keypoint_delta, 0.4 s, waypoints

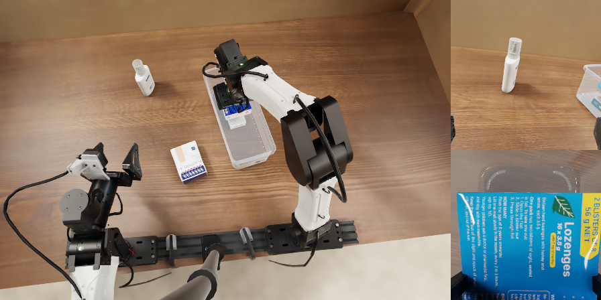R 12 770 451, -10 94 33, 96 0 30, 72. L -280 683 258, 13 11 99, 98 -19 -10, 95. Camera 858, -1 94 35, 100 1 0

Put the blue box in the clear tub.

R501508497507500500497499497 L500500500
